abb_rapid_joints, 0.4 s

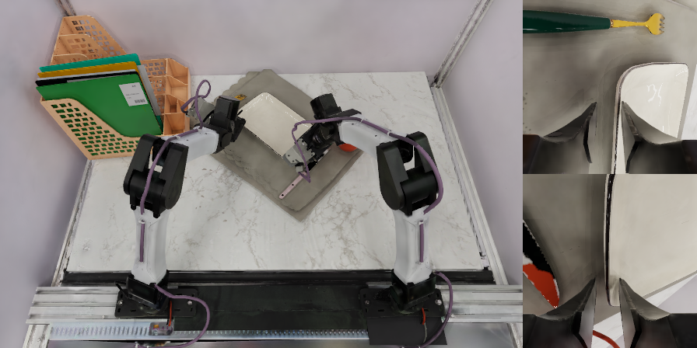R joints 21 123 89 -32 -10 -112, 476 -116 28, 30 32 -90, 63 64 44, 24. L joints -21 124 82 0 -19 -73, 532 123 38, 75 5 -66, 58 -51 63, 24. Camera -161 20 950, 49 2 -87, 0 -100 -2
T_ROB_R: MoveAbsJ [21.0,123.1,88.7,-32.0,-9.5,-112.1], vmax, fine, tool0;
T_ROB_R: g_MoveTo 24.2;
T_ROB_L: MoveAbsJ [-21.4,124.3,81.7,-0.3,-18.7,-73.0], vmax, fine, tool0;
T_ROB_L: g_MoveTo 24.5;

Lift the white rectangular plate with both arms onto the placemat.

T_ROB_R: MoveAbsJ [20.2,116.4,88.3,-37.7,-9.8,-112.2], vmax, fine, tool0;
T_ROB_R: g_MoveTo 36.3;
T_ROB_L: MoveAbsJ [-23.2,115.4,76.7,-3.7,-20.3,-72.6], vmax, fine, tool0;
T_ROB_L: g_MoveTo 36.3;
